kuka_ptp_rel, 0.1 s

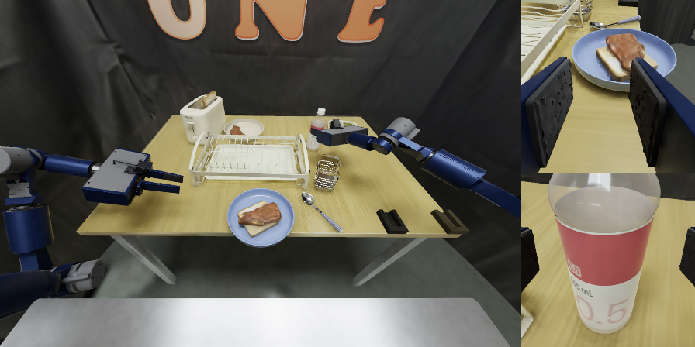R joints -19 55 21 -73 34 32 40, 809 -275 118, 91 24 -35, 26 -97 1, 83. L joints -115 -75 80 -115 -91 105 39, 459 231 146, 8 -94 -34, -100 -9 1, 32. Torso joints 323. Base. Head 0 44. Camera 118 -1 512, 72 -1 -69, 0 -100 1

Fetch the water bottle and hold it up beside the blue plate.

R: PTP_REL {A1 0.07, A2 0.49, A3 0.00, A4 0.98, A5 0.33, A6 -0.44, A7 -0.50}
R: GRIP(82.1)
L: GRIP(32.1)
